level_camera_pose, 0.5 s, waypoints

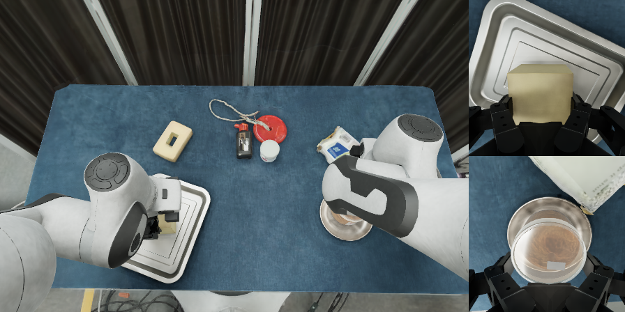R 282 789 171, -3 98 -19, 99 0 -13, 82. L -202 795 157, 0 100 -1, 6 -1 -100, 62. Camera 859, -1 93 37, 100 1 0
R570697293497598481599500487082 L449699289500600499506499400062

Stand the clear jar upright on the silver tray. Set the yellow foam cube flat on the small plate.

R581689280498598482599500486042 L468691288500600499506499400022
